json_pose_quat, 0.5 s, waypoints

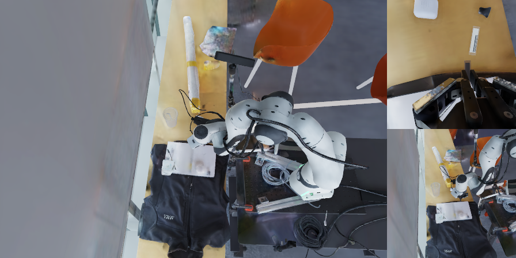R 519 -245 58, -8 -33 -94, -98 20 1, 10. Camera 528 464 1590, 4 -45 -89, -100 -9 0
{"arm": {"position": [0.519, -0.245, 0.058], "rotation": [0.138, 0.624, -0.762, 0.104], "gripper": 0.010}}

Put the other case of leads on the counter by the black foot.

{"arm": {"position": [0.464, -0.290, 0.048], "rotation": [0.156, 0.579, -0.793, 0.111], "gripper": 0.000}}
